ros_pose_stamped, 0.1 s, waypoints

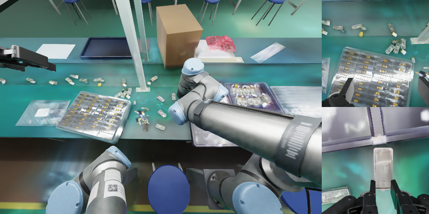R 440 -119 50, 0 0 -100, -99 11 0, 22. L 374 374 408, 48 2 -88, 1 -100 -2, 88. Camera 125 0 640, 45 1 -89, 1 -100 0
right_pose: {position: {x: 0.4404, y: -0.1193, z: 0.0497}, orientation: {x: 0.666, y: -0.746, z: 0.000, w: 0.003}}
right_gripper: {position: 0.0224}
left_pose: {position: {x: 0.3737, y: 0.3741, z: 0.4082}, orientation: {x: -0.969, y: -0.004, z: -0.246, w: 0.010}}
left_gripper: {position: 0.0875}

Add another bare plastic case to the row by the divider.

right_pose: {position: {x: 0.4317, y: -0.1536, z: 0.0517}, orientation: {x: 0.762, y: -0.647, z: -0.002, w: 0.001}}
right_gripper: {position: 0.0080}
left_gripper: {position: 0.0876}
